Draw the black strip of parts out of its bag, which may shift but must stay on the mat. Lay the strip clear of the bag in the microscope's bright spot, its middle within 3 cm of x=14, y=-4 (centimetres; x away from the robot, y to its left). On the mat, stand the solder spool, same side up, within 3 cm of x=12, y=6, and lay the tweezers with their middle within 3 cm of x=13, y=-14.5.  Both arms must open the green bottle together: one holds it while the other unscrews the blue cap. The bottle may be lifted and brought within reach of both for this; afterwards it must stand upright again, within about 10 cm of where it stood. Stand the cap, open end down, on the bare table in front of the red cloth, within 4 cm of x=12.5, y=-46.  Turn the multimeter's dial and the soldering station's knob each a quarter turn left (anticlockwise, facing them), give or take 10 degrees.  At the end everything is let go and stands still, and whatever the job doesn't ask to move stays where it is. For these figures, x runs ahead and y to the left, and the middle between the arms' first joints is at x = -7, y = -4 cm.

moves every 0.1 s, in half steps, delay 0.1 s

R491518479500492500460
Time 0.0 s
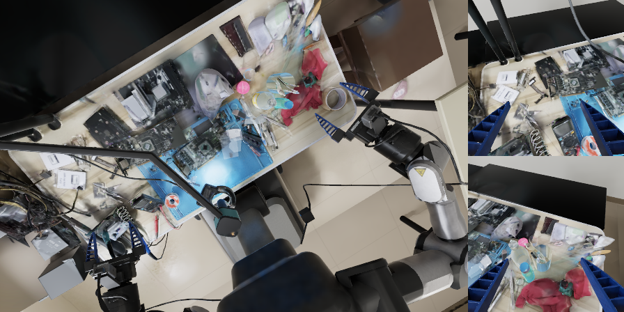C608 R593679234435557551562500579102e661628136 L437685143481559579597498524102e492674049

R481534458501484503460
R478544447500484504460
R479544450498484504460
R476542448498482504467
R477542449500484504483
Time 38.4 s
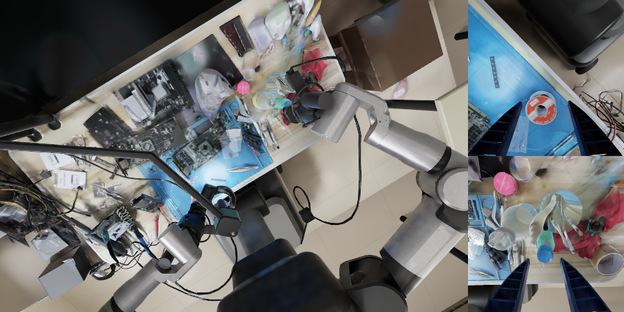C608 R578709228500600500587500550043e623605197 L504735131526596494478500402067e442647092

hold
hold
L505500498499502497500e499500497
L518500492501504489500e500504491
L536504483501506480500e500508479
L550504475501506473500e502510471
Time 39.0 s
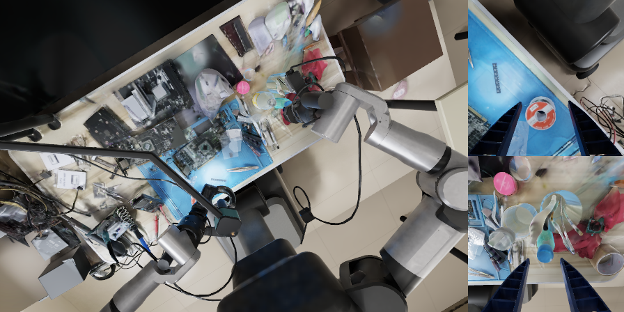C608 R578709228500600500587500550043e623605197 L508735129532595494477502403067e441647090

L560502473503506465500e502512462
L561498476506504463500e504514454
L559496484511498463500e505512448
L554492493517494464500e506510446
L541494499520490467500e507508445
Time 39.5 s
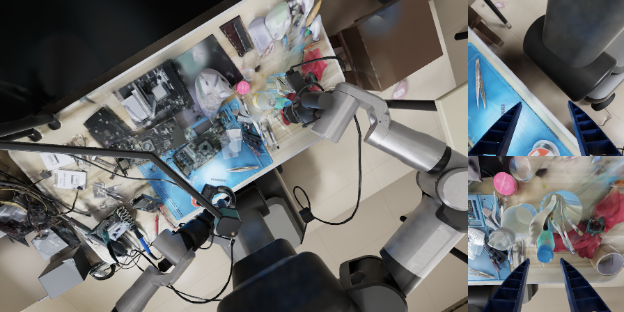C608 R578709228500600500587500550043e623605197 L524734125561579500476518405067e442650080

L526496507521486473500e509506446
L510498512521482482500e510504448
L499502515520480488500e509500453
L491506513518480492500e508500459
L484510509514484496500e506498467
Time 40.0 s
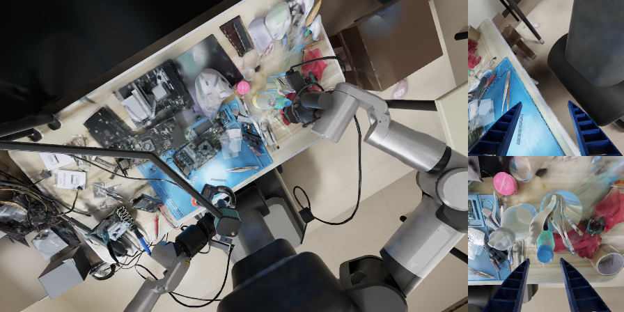C608 R578709228500600500587500550043e623605197 L529733128573564524494542409067e444652067

L484510505509488500500e506498476
L486506504506492501500e504498484
L493504501e501498494
L495502502
hold
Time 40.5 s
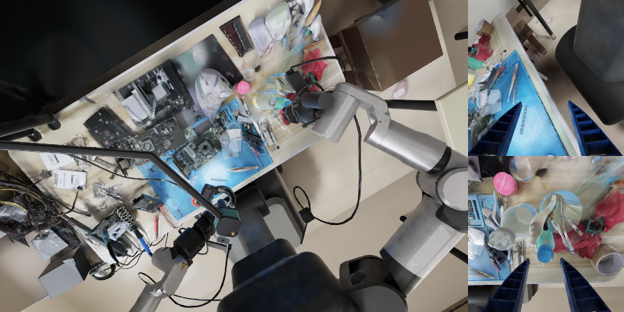C608 R578709228500600500587500550043e623606197 L526734129572561534501548412067e446651062

hold
hold
R502514501
R502526501
R505524498
R505520498
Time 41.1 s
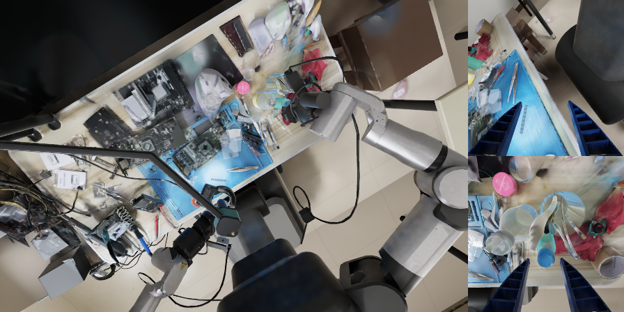C608 R578712228500600500587500550043e623607197 L526734129571561534501548412067e445651062

R504518500
R505518498
R504512500
R504510500
R504512502
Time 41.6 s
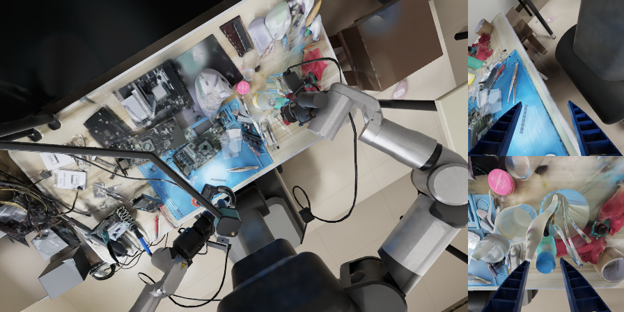C608 R578715228500600500587500550043e622609197 L526734129571561534501548412067e445651062

R504512500
R504512500
R504512500
R504508500
R503504499
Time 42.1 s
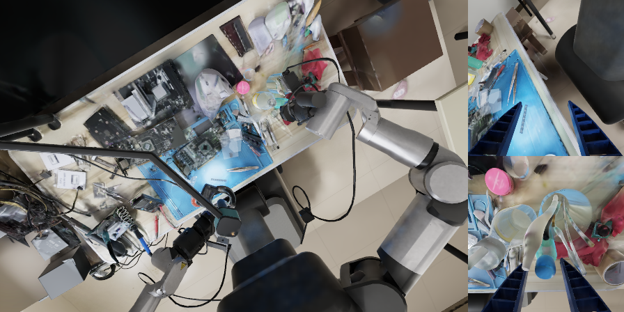C608 R578717228500600500587500550043e622610197 L526734129571561534501548412067e445651062

hold
R503502499
R503502499
R503502499
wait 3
R500500500500500500460
R502500501500500500460
R502500501500500500471
R500500500500500500474
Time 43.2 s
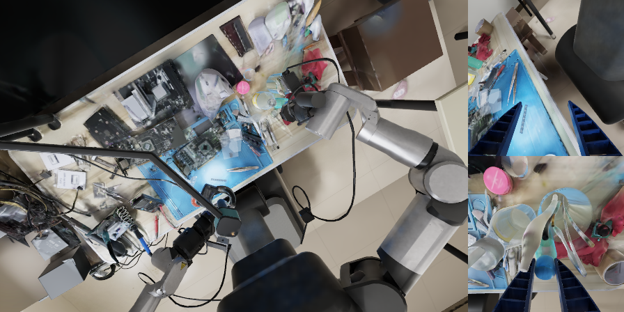C608 R578718228500600500587500550027e622610197 L526734129571561534501548412067e445651062

R500500500500500500474
R500500500500500500474
R500472496500512500490
R498442492500524500490
R490442485502530501490
R485458476502534501490
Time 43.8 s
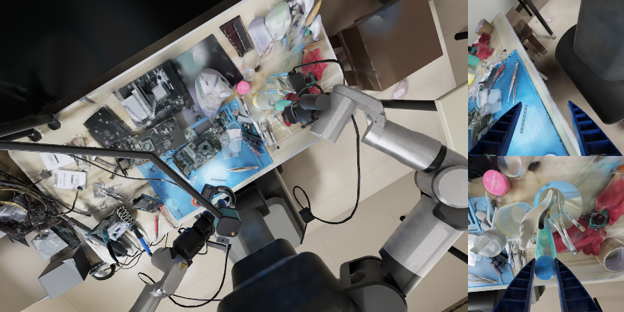C608 R579712226501600499592500538027e624607196 L526734129571561534501548412067e445651062

R488476467500534500490
R487486466502534501490
R486492463502534501490
R489496462500534500490
R489496462500534500490
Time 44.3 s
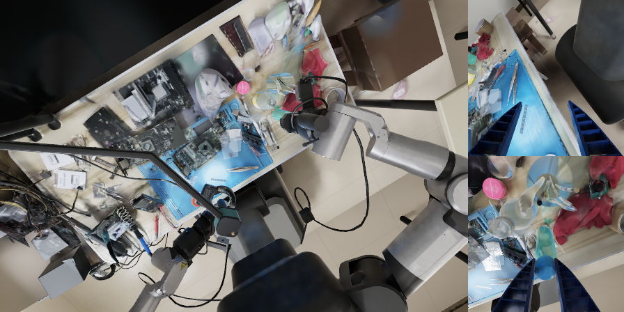C608 R576707217501600500600499505027e627603195 L526734129571561534501548412067e445651062

R489496462502534501490e513506493
R487498461502534501490e513508493
R489498458499534502490
R488496459499534502490
R489496462500534500490
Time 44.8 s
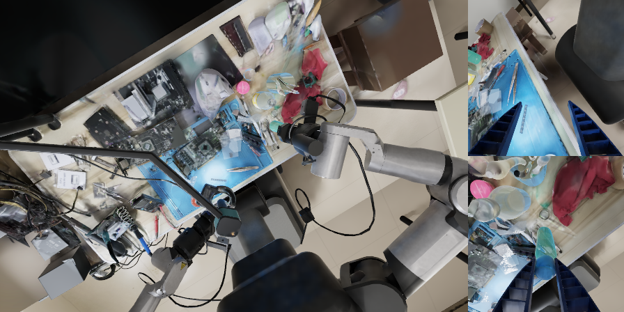C608 R573707207501600500596499471027e629604194 L526734129571561534501548412067e445651062

R487496461500534500490
R487498461500534500490
R488498459500532500490
R486498458499532502490
R486498458499534502490
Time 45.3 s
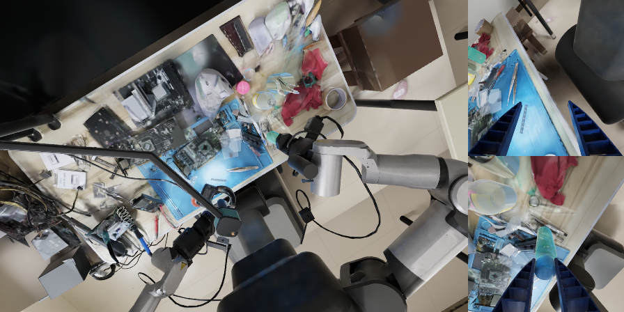C608 R571707197501600500580499440027e629604194 L526734129571561534501548412067e445651062

R485498460500534500490
R486498458500534500490
R486496458501534503490e499518502
R486496458500532500490e499522502
R486498458500532500490
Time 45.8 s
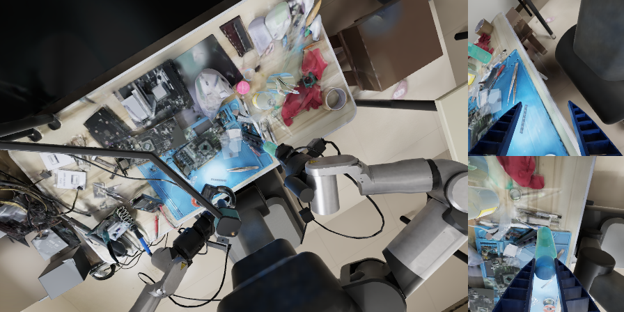C608 R568706187501600500555500416027e628606194 L526734129571561534501548412067e445651062

R488498476499518502490
R493498478499514502490
R491498479502520501490
R492498477500516500490
R492498485499510502490
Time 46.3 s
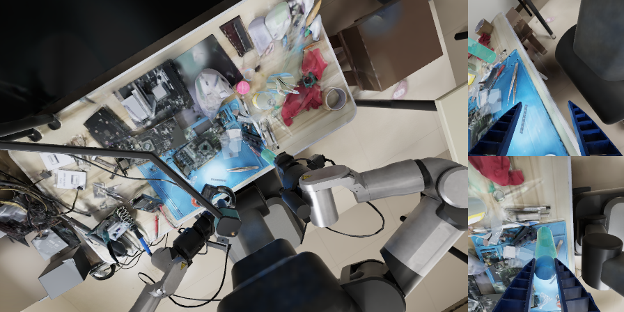C608 R566706180501600500536500407027e627609195 L526734129571561534501548412067e445651062

R494498490499510502490
R494498490500512500490
R494498490502510501490
R492498489502508501490
R495500488500510500490
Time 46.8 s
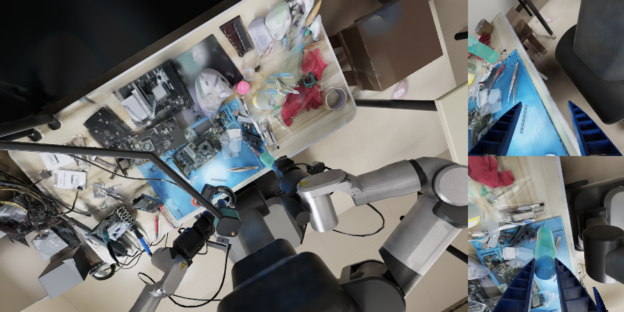C608 R566706177500600500526500403027e626611195 L526734129571561534501548412067e445651062

R492498489499510502490
R494498494
R496498498
hold
hold
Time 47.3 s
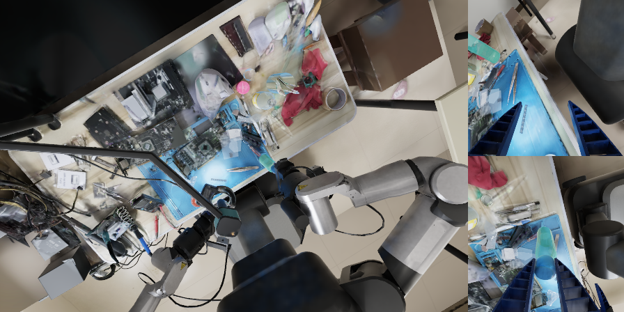C608 R565706175500600499521499402027e625612196 L526734129571561534501548412067e446652062

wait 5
L507500504499498497500e504506502
L521504516498494492500e515520506
L541506533497490485500e531542510
L560506548497486476500e548558512
L575502563495482468500e567570515
L585496575493476462500e581574518
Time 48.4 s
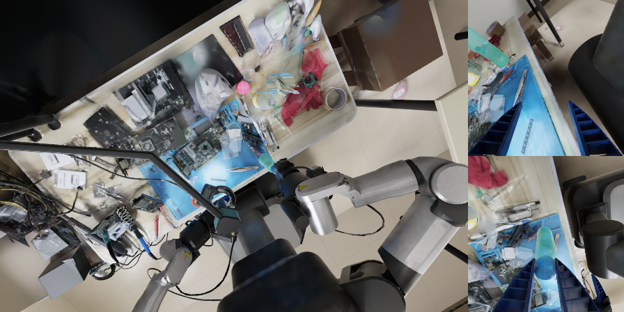C608 R565706175500600499521499402027e625612196 L535735137576552539514545412067e454660065

L591484589494472456500e595572521
L591476592493468453500e606566523
L584468597492464451500e612554524
L574464594492464451500e613544526
L559464588491466454500e607530525
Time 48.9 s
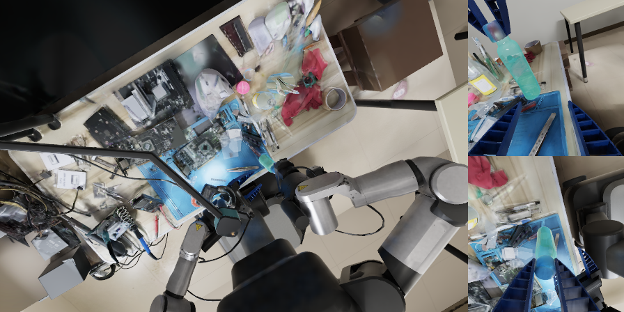C608 R565706175500600499521499402027e625612196 L558729161578522558553526419067e478677071

L546468579490468459500e599520523
L533472565493470467500e582510521
L523480546494478474500e562504515
L514490525495488484500e537502511
L503498511498494495500e516500504
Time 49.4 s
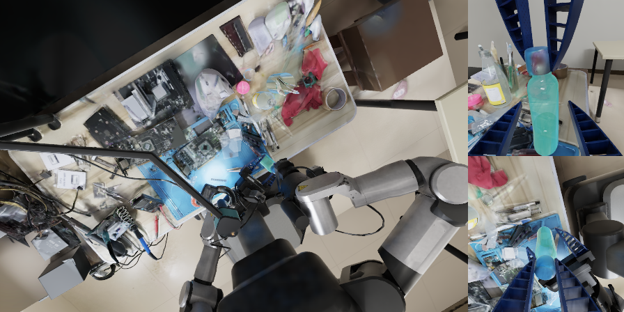C608 R565706175500600499521499402027e625612196 L567722178566504575575502434067e499681076

hold
hold
hold
hold
L503498499498500499460
L504500497498500499460
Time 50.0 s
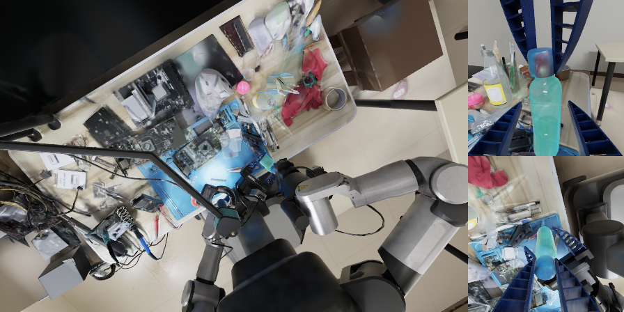C608 R565706175500600499521499402027e625612196 L568722179565504576576500435060e501681076

L504498497501500498460
L501500498500500500464
L500500500500500500464
L500500500500500500464
R500500500500456500490
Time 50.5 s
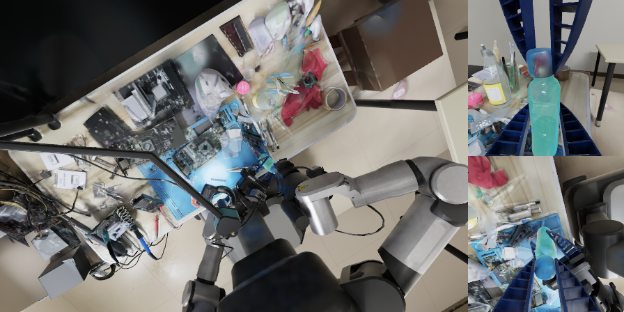C608 R565706175500600500521500402027e625612196 L568722179564503576576500435036e501681076

R500500500500412500490
R499502502500404500490 L500502500
R501502503500404500490
R501500503500402500490 L500502500e489500508
R501500503501402498490e494508503 L502502501e486500509
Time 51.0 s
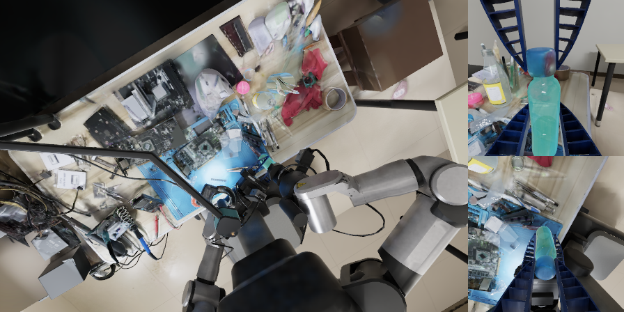C608 R565706175500600499586500448027e623610197 L568722179564503577577500436036e501681076

R502502501501402498490e494514503 L503504499
R498502499500404500490
R499500502500404500490
R499500502500402500490 L502500501
R499500502500402500490
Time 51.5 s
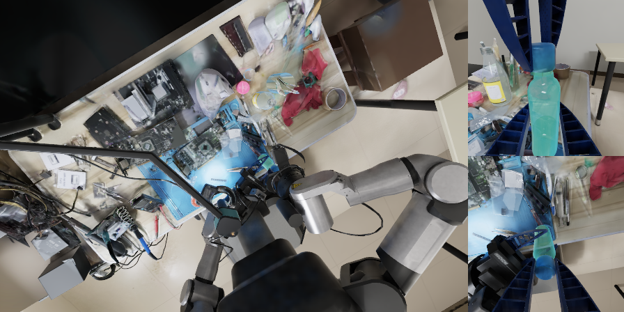C608 R565706175500600500592500540027e621611198 L568723178564504576577500436036e500681077

R501502503500402500490 L502498501
R499502502500402500490e495510502
R499502502500402500490e497512501 L502500501
R500500500500402500490 Le488500510
R500500500502402501490 L502500501e486500509
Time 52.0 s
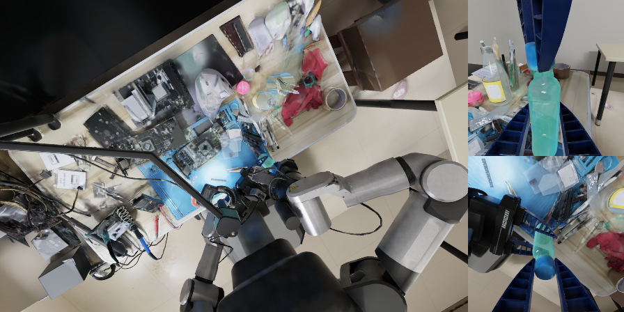C608 R565706175500600500520500598027e619611198 L568724179564504577577500436036e499681078

R500502500500400500490
R498502499500400500490 L500502500
R497500501500402500490
R498500499499402502490e505502498 L498506499
R498496499499444502490e508504498 L498506499
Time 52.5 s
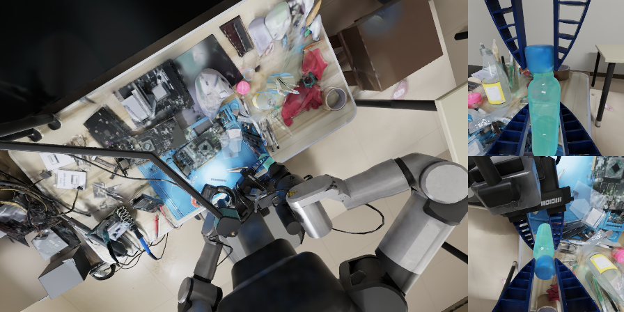C608 R565706175500600500431500572027e617609199 L568723179565503576576500435036e498681079

R500492500500490500490
R499490502
R497492501
R499494502
Le490500506
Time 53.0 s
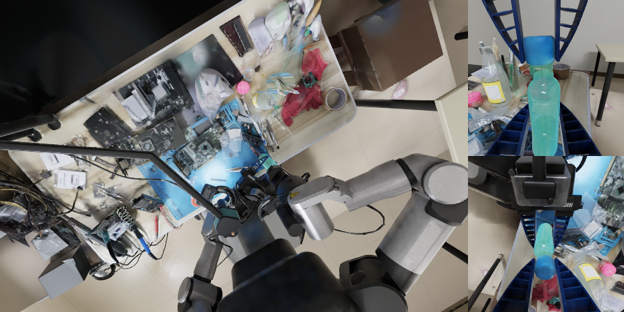C608 R565705175501600500421500562027e618609199 L568724179565503576576500435036e498681079

Le490500506
hold
hold
hold
hold
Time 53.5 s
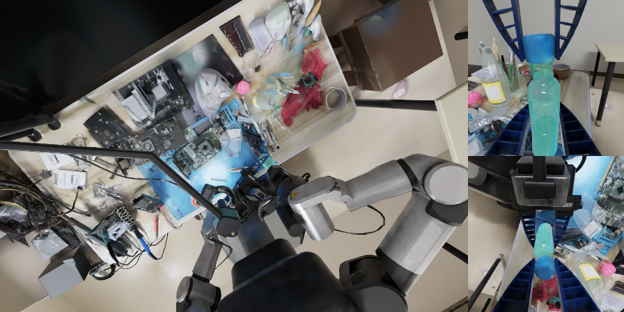C608 R565704175500600500421500562027e619608198 L568724179565503576576500435036e497681080

R511478506502506501490
R519458510502512501490
R540474523500520500490
R552498530500528500490
R564514530501532498490
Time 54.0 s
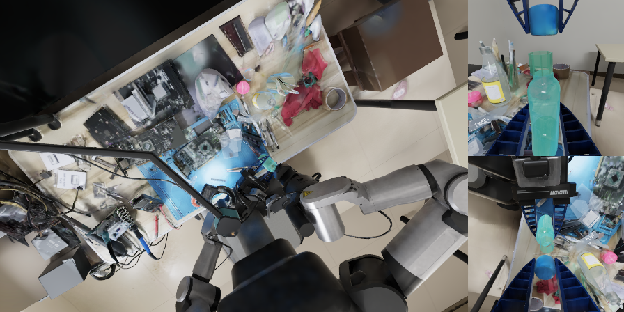C608 R570699178499600500428499570027e626602195 L568724178564503576576500435036e497681080

R565522528499530497490
R562532524498528499490
R557538526498528499490
R557544521497526496490
R554546522499524497490
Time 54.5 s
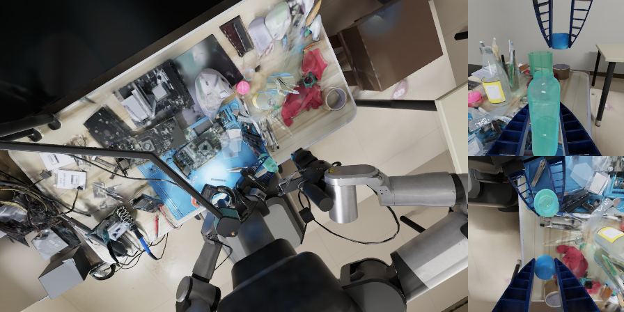C608 R583706186499600500448499585027e638599187 L568724179564503576576500436036e497681080

R552548517499524497490
R552550517499524497490
R552552517499522497490
R553552519499522497490
R550552518498522499490
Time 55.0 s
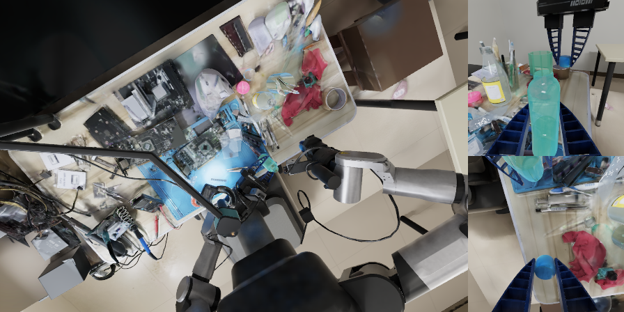C608 R595718192499600501466499594027e641601185 L568724179564503576576500436036e497681080

R550552518498522499490
R551552516497520496490
R549552515497520496490
R545554513498520499490e506532497
R544554512498518499490e505536496
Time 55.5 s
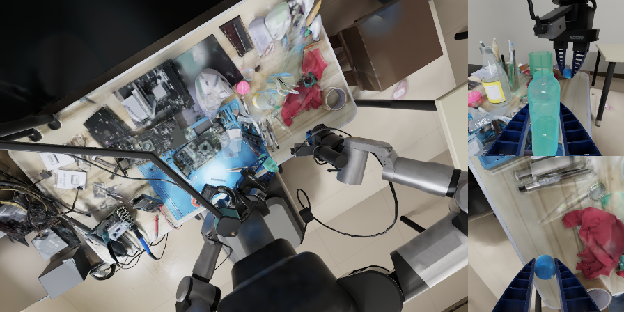C608 R606730198499600501483499599027e642605185 L568724179564503576576500436036e497681080

R527534505498510499490
R519532503499506497490
R513538505
R515534501498504499490
R514528499
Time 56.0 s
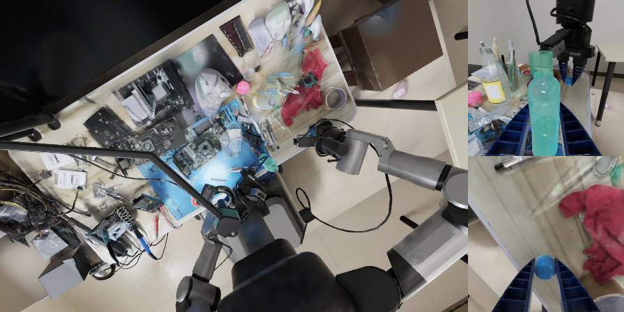C608 R611740200500600501491499600027e641612185 L568724179564503576576500436036e497681080

R513526498
R509524496
R507518495
R507514495
R506514497
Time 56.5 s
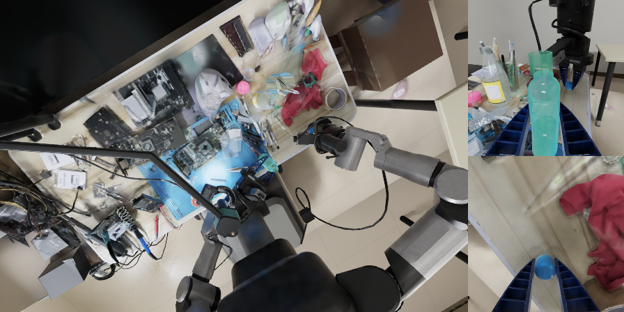C608 R613744201500600501492499600027e640615185 L568724179564503576576500436036e497681080

R506514497
R506514494
R506514494
R507514495
R505508496
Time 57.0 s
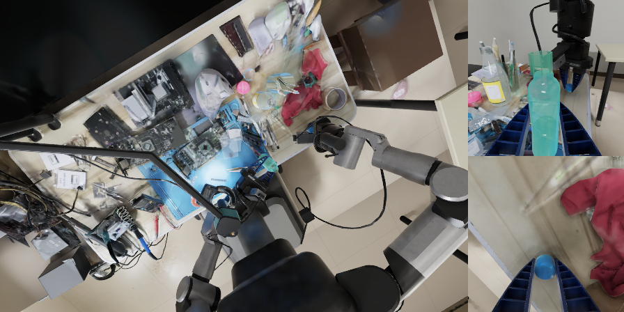C608 R613747201500600501492499600027e640617186 L568724179564503576576500436036e497681080

R506504494
R503504495
R503504495
R503504495
R503504495
R503502495
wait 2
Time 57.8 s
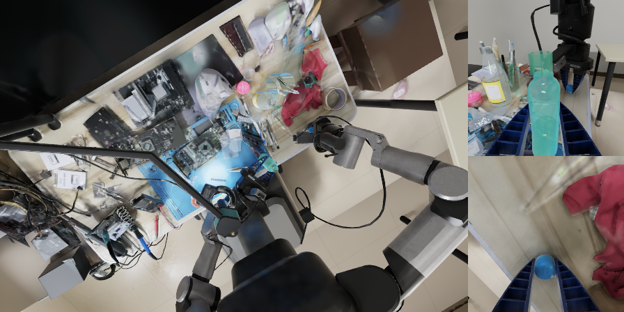C608 R614748201500600500492500600027e640618186 L568724179564503576576500436036e497681080

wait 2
R500500500500500500516
R500500500500500500516
R498464499500500500513
R498428499
R479416498502516501500
